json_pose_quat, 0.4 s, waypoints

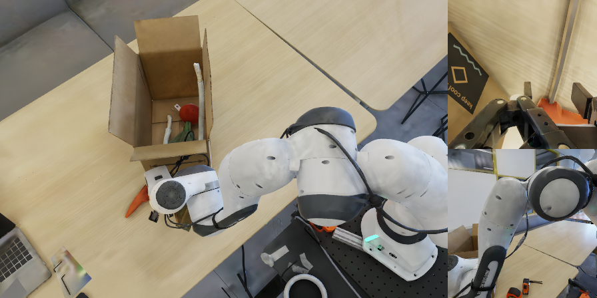R 518 455 36, 37 0 -93, -44 88 -18, 45. Camera 58 554 1228, 35 -28 -89, -64 -77 -1
{"arm": {"position": [0.518, 0.455, 0.036], "rotation": [0.182, -0.238, 0.953, -0.048], "gripper": 0.045}}

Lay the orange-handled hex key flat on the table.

{"arm": {"position": [0.528, 0.464, 0.021], "rotation": [0.184, -0.241, 0.952, -0.046], "gripper": 0.046}}
